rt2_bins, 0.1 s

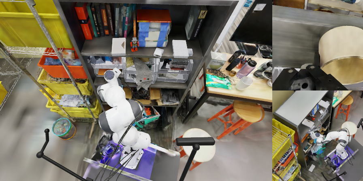R 459 338 157, 45 22 -87, -43 90 0, 66. Camera -240 -116 1232, 52 17 -84, 32 -95 0

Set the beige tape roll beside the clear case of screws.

0 113 127 142 128 128 128 180
